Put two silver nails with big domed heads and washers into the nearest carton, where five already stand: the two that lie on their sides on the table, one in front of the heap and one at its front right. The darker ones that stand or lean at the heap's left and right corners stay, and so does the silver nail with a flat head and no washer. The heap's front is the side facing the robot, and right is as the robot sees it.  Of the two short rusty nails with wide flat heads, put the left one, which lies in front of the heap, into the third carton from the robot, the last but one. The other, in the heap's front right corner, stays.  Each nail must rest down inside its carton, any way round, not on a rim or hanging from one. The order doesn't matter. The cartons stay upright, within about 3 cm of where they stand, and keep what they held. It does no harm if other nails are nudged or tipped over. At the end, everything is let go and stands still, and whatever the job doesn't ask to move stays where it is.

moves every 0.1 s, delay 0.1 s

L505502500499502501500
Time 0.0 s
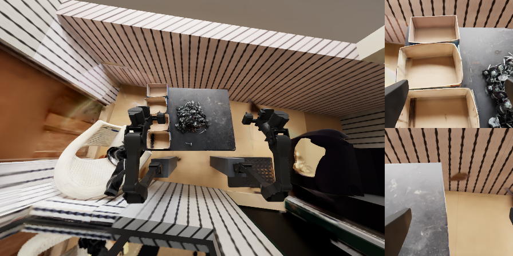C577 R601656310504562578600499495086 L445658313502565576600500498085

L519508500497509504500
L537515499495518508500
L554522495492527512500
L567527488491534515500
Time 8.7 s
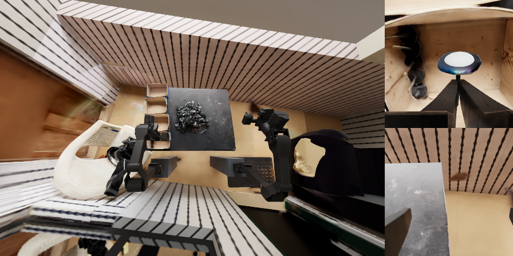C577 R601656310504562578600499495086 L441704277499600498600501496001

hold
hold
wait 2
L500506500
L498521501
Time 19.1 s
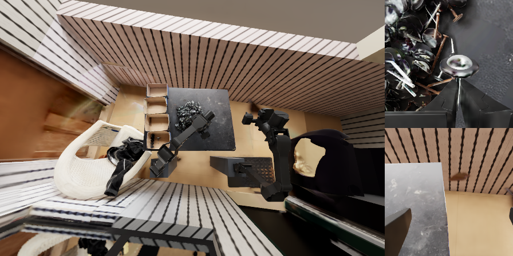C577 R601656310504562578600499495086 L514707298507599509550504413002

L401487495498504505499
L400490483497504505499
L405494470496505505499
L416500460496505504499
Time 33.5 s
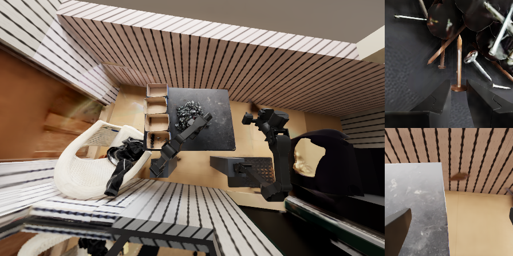C577 R601656310504563578600499495086 L517721294496600497567505574012

L500486500
L501486500
L500486500501500499490
L501485500
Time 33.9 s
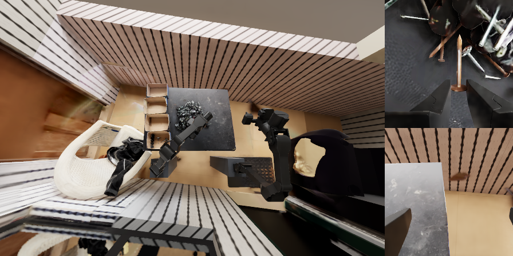C577 R601656310504563578600499495086 L517716294497600499567503574012

L501485501
L500486500501500499490
L500486500
L500486500502500499490
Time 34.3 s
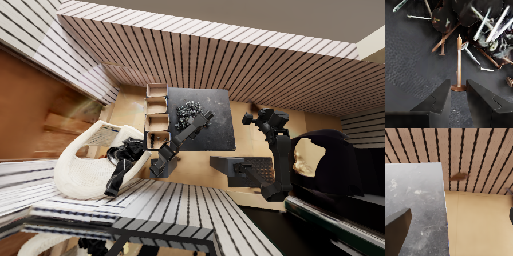C577 R601656310504563578600499495086 L517710294499600500567501574012

L500485500
L500486500501500498490
L501491500
L501497500
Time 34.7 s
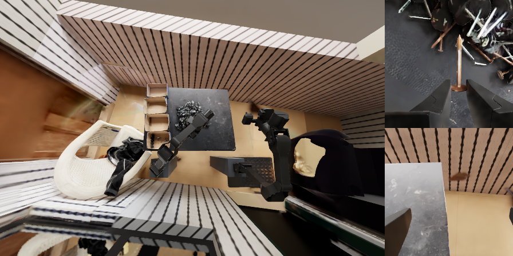C577 R601656310504563578600499495086 L517705294500600502567499574012

hold
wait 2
L498499505500499500490
L488499520501496499490
L475498540504492498490
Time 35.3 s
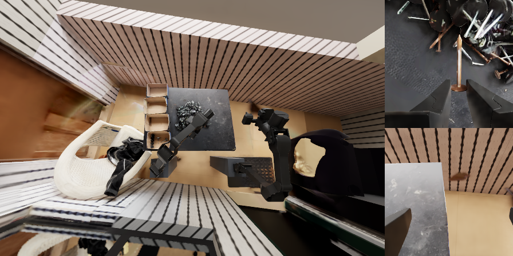C577 R601656310504563578600499495086 L516704297501600502566498575012

L459498556505488497490
L445497567507486496490
L430495572508484497490
L417495570509483498490
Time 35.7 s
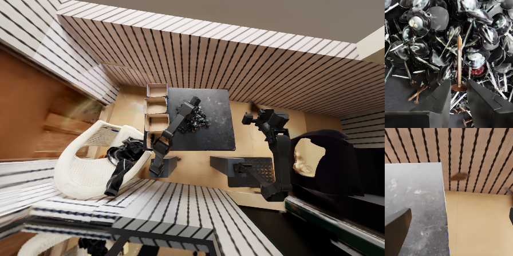C577 R601656310504563578600499495086 L499704319505599510552489585012

L407494564509483499490
L403493554509483500490
L405493541508484501490
L416494529507487501490
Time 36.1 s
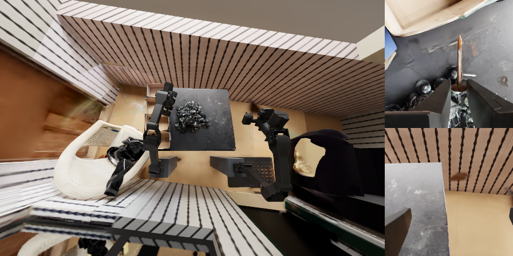C577 R601656310504563578600499495086 L458702346502597524528477593012

L434496518506490501490
L460498509504494501490
L485499503
hold
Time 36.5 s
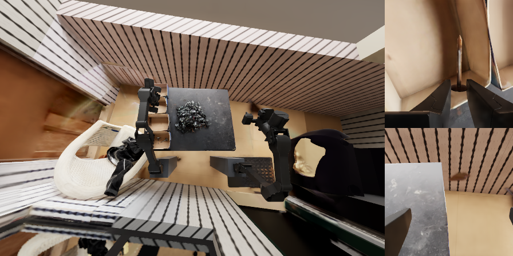C577 R601656310504563578600499495086 L439701351498596529519472594012

hold
hold
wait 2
L499515499495500500490
L499549494486500499490
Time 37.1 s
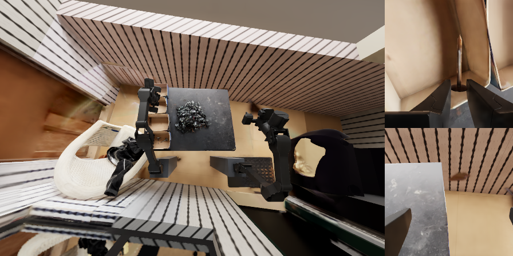C577 R601656310504563578600499495086 L440701351498596529519472594012

L499574488478500499490
L499566486481500499490
L499531492491500500490
L500505499
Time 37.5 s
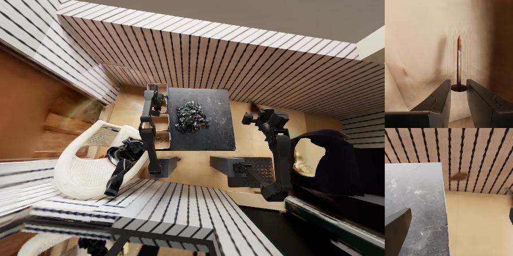C577 R601656310504563578600499495086 L439724346499600505519495598012

L500498502
hold
hold
hold
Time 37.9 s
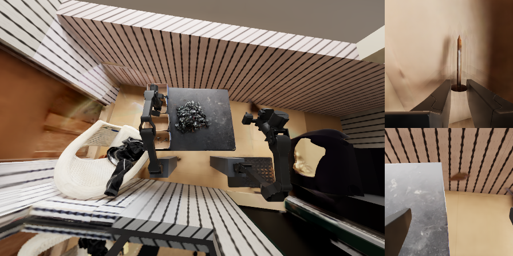C577 R601656310504563578600499495086 L439724346499600506519495598012

L500500499500500500519
L499500499500500500519
L500501500500500500517
hold
hold
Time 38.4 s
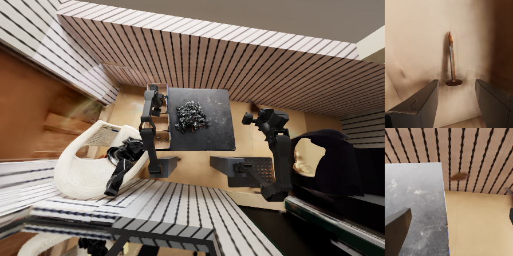C577 R601656310504563578600499495086 L439725346499600505519495598031

hold
hold
hold
L500494500500500500516
L500488500500500500516
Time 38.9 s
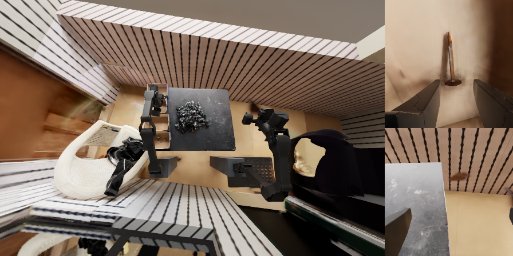C577 R601656310504563578600499495086 L439724346499600506519495598033

L500491500500500500507
L500497500
hold
hold
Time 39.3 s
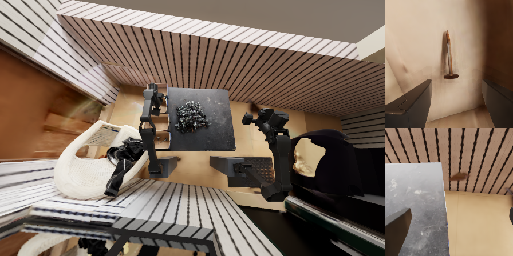C577 R601656310504563578600499495086 L439721346499600506519495598044

hold
L500493500502500500500
L500477499507500500500
L500459497513500501500
L500450494516500501500
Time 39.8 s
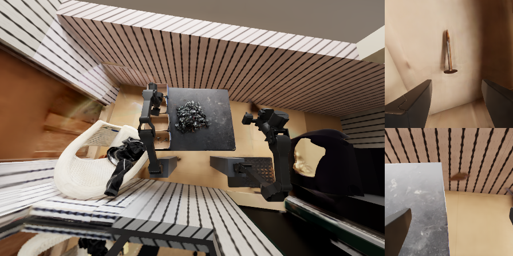C577 R601656310504563578600499495086 L439713346499599514519486597044

L500454492515500501500
L500469493510500500500
L500488496504500500500
L500499498
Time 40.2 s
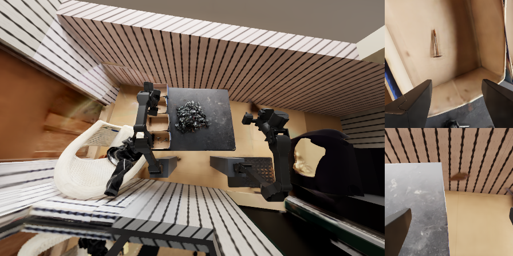C577 R601656310504563578600499495086 L439700344498596529519472594044

hold
hold
hold
hold
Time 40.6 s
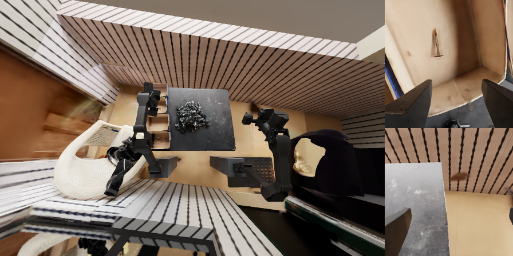C577 R601656310504563578600499495086 L439700344498596529519472594044

hold
hold
hold
hold
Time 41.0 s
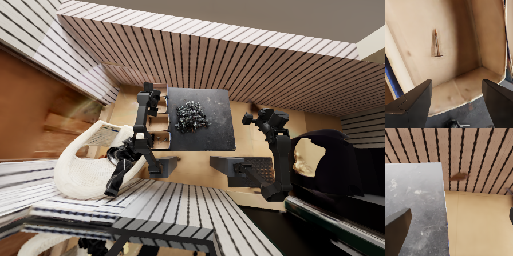C577 R601656310504563578600499495086 L439700344498596529519472594044

hold
hold
hold
hold
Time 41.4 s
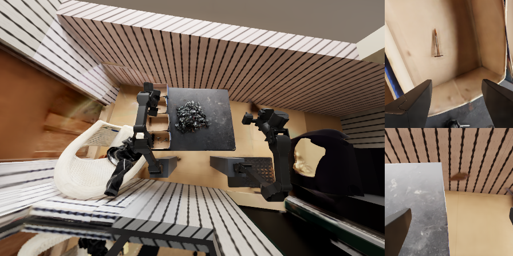C577 R601656310504563578600499495086 L439700344498596529519472594044

hold
hold
hold
hold
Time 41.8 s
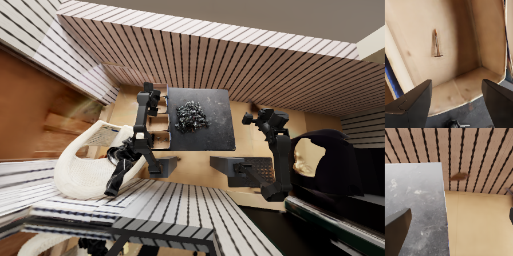C577 R601656310504563578600499495086 L439700344498596529519472594044

done
